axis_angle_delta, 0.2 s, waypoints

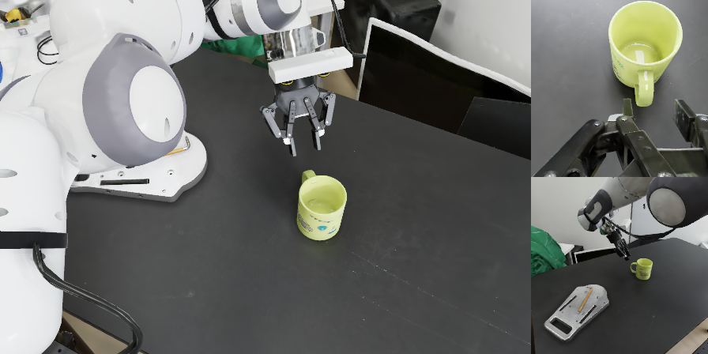R 644 -14 116, -42 -40 -82, -69 73 0, 43. Camera 71 -215 876, 52 25 -82, 44 -90 0

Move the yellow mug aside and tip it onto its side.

position: -1.1 -0.9 -1.6; rotation: 0.98 -0.13 0.13 0.4; gripper: 4.4
